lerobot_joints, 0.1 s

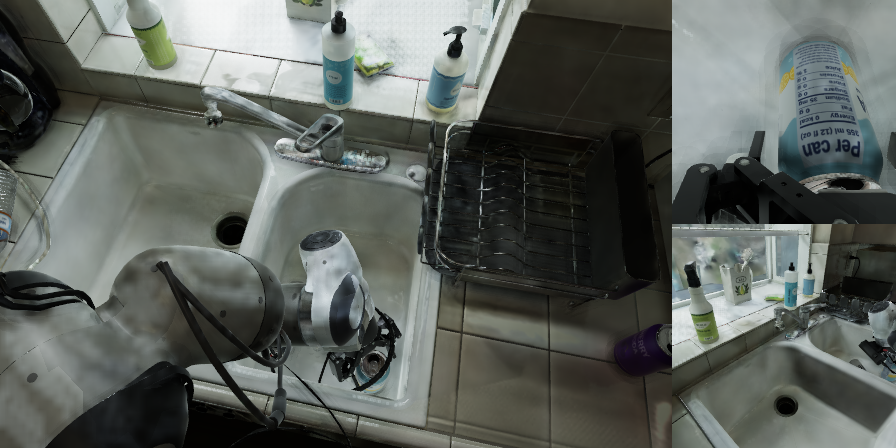R joints -1 19 -25 -136 -36 141 133, 370 -283 -112, -33 -39 -86, 78 -62 -2, 88. Camera 184 -258 828, 45 13 -88, 27 -96 0
{"j1.pos": -1.0, "j2.pos": 18.8, "j3.pos": -25.2, "j4.pos": -136.0, "j5.pos": -35.8, "j6.pos": 141.3, "j7.pos": 132.9, "grip.pos": 100}

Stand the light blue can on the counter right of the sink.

{"j1.pos": -1.1, "j2.pos": 18.6, "j3.pos": -25.2, "j4.pos": -135.9, "j5.pos": -35.8, "j6.pos": 141.0, "j7.pos": 132.8, "grip.pos": 97}
